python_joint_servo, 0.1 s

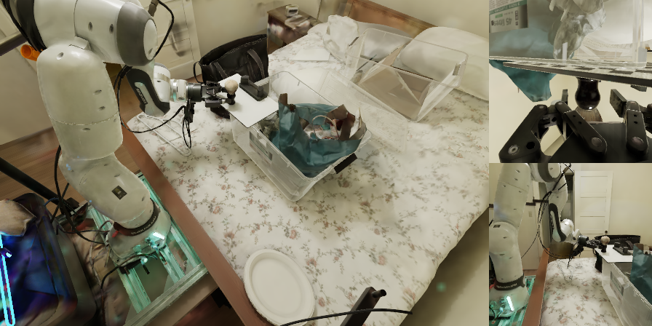R joints 14 19 34 -135 -98 92 149, 522 197 290, 80 -57 -16, 58 82 -2, 63. Camera 88 -426 901, 36 43 -83, 77 -64 0
arm.servo_j([0.248, 0.338, 0.587, -2.364, -1.710, 1.614, 2.609])
arm.gripper.move(0.063)

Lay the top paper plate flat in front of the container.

arm.servo_j([0.267, 0.325, 0.600, -2.371, -1.680, 1.600, 2.607])
arm.gripper.move(0.062)
